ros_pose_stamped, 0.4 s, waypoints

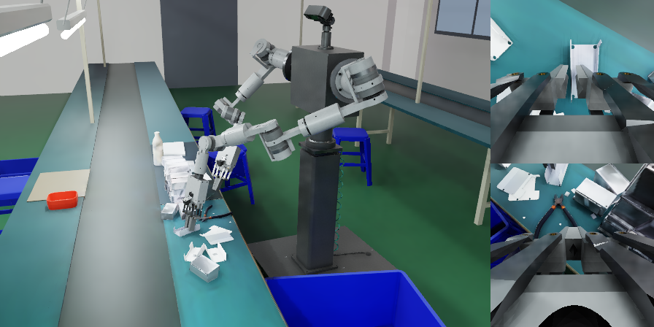R 401 -118 94, 47 33 -82, 58 -82 0, 0. L 576 90 33, 24 9 -97, 34 -94 0, 12. Camera 924 1745 915, -31 -89 -34, -94 33 0
right_pose: {position: {x: 0.4010, y: -0.1178, z: 0.0941}, orientation: {x: -0.909, y: -0.288, z: -0.287, w: 0.090}}
right_gripper: {position: 0.0000}
left_pose: {position: {x: 0.5756, y: 0.0904, z: 0.0328}, orientation: {x: -0.977, y: -0.173, z: -0.127, w: 0.022}}
left_gripper: {position: 0.0120}

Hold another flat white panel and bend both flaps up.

left_pose: {position: {x: 0.5757, y: 0.0922, z: 0.0326}, orientation: {x: -0.976, y: -0.174, z: -0.127, w: 0.023}}
left_gripper: {position: 0.0158}
